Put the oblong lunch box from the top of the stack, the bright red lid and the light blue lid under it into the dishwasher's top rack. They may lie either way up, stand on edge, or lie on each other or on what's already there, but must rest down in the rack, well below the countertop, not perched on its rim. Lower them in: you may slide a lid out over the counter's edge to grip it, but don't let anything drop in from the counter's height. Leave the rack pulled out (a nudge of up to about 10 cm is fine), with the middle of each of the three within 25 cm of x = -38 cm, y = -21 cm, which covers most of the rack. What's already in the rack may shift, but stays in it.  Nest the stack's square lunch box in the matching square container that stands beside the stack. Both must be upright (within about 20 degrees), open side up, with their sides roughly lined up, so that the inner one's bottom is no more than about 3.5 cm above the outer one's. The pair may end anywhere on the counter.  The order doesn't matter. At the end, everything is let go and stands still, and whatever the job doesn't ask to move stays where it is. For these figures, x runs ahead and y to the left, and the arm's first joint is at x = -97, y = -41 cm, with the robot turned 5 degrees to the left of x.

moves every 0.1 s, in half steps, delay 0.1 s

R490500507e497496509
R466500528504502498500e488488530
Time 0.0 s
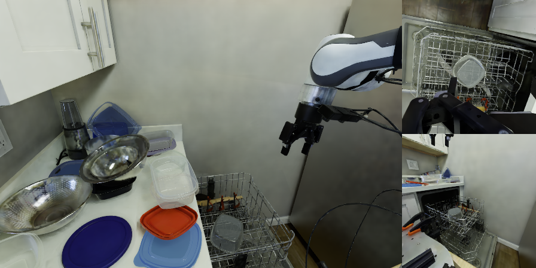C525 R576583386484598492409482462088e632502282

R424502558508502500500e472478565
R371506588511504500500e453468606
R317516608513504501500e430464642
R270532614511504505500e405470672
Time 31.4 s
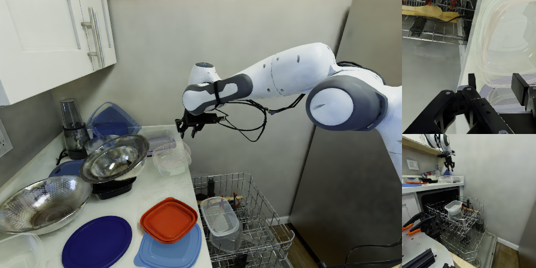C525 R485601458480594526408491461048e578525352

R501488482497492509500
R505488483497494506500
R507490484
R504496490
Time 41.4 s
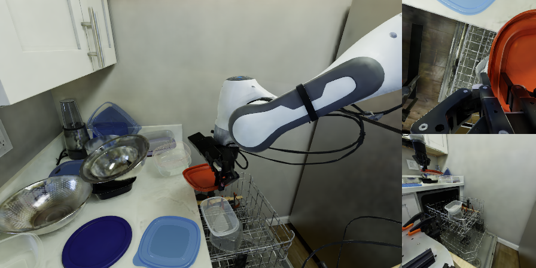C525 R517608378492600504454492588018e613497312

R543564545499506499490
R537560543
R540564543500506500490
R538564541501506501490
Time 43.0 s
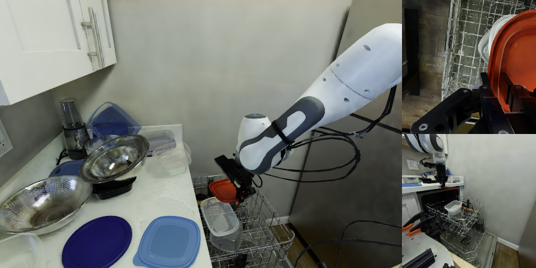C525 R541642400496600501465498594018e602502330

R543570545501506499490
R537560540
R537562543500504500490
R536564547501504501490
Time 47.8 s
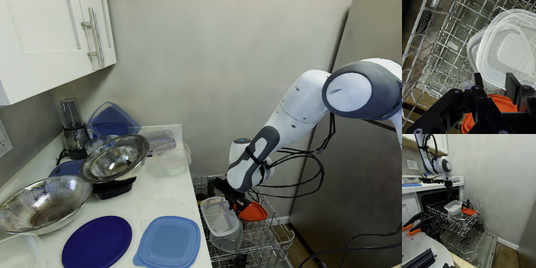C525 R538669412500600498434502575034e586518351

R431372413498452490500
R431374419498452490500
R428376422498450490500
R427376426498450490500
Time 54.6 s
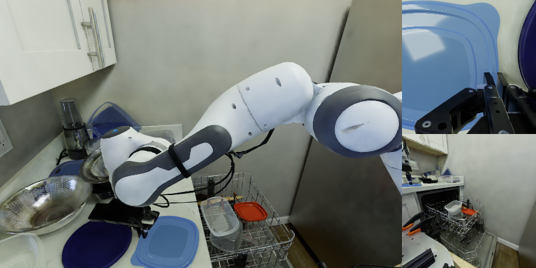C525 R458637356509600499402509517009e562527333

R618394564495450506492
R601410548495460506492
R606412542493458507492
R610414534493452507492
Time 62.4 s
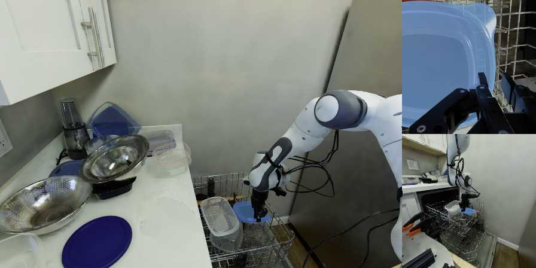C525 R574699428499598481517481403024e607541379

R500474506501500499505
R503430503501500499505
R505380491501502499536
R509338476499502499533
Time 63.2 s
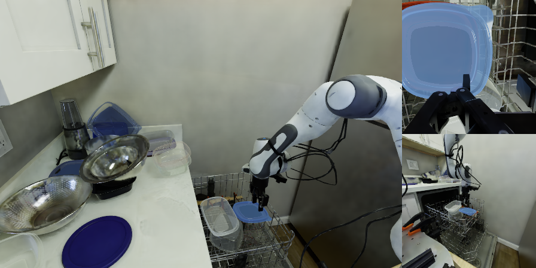C525 R573681432500599485519485403065e608529372

R515424449493506499519
R513454454493504499509
R511474459492504500500
R509482462493506502500
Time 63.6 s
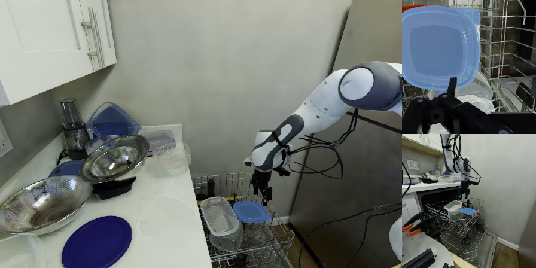C525 R573672429501599485519485403089e609522366

R507482466493506502500
R508480474494504500500
R505482483
R503486491
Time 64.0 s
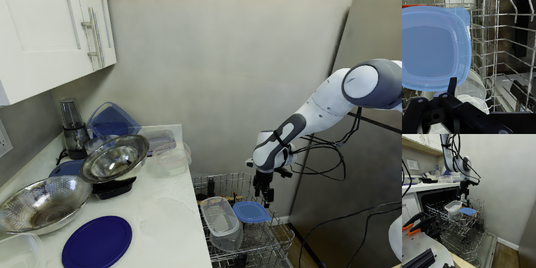C525 R574671426501598482517482403089e610521365

R500494497
hold
R499504501
R499506504
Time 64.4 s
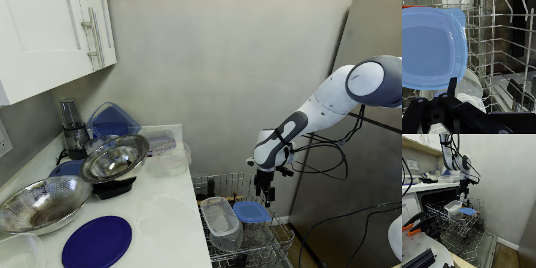C525 R575669424501598481517482403089e611519364

R499504504
R499504504
R499504504
R499504504
R499504504
R499504504
R499504504
R499504504
R499504504
R499504504
R499504504
R499502504
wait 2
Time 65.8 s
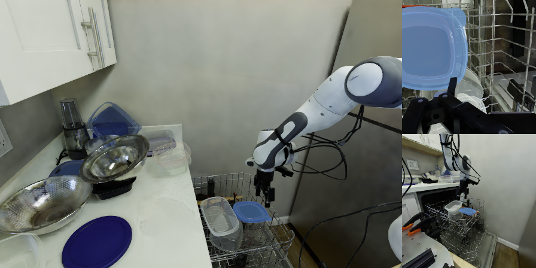C525 R574670425501598481517481403089e611520364

hold
hold
hold
hold
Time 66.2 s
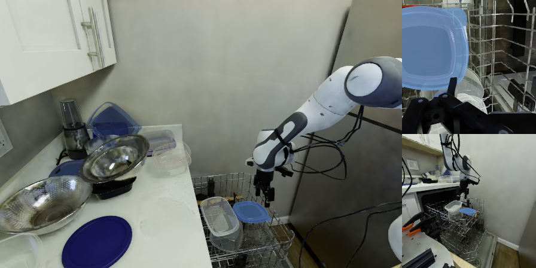C525 R574670425501598481517482403089e611520364

done
